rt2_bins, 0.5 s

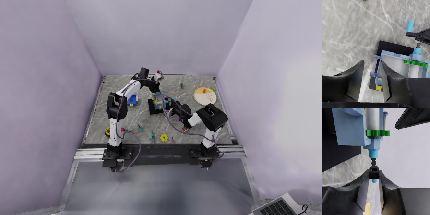R 377 -91 98, 76 62 -21, 25 2 97, 20. L 478 18 144, 29 -77 -57, -94 -35 0, 36. Camera -196 22 937, 53 -3 -85, -2 -100 2

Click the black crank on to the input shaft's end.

0 126 134 127 127 128 127 254 128 128 128 129 128 128 147
